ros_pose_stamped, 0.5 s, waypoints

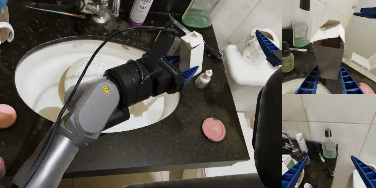R 439 -318 219, 93 26 -27, 26 -96 -2, 101. L 431 -152 87, 42 -90 -12, -84 -44 33, 41. Camera 27 209 721, 43 -31 -85, -14 -95 27
right_pose: {position: {x: 0.4389, y: -0.3178, z: 0.2194}, orientation: {x: -0.789, y: -0.101, z: -0.599, w: 0.088}}
right_gripper: {position: 0.1010}
left_pose: {position: {x: 0.4307, y: -0.1525, z: 0.0867}, orientation: {x: 0.692, y: -0.290, z: 0.492, w: 0.443}}
left_gripper: {position: 0.0405}

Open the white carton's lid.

left_pose: {position: {x: 0.4903, y: -0.1682, z: 0.1129}, orientation: {x: 0.704, y: -0.193, z: 0.513, w: 0.451}}
left_gripper: {position: 0.0347}
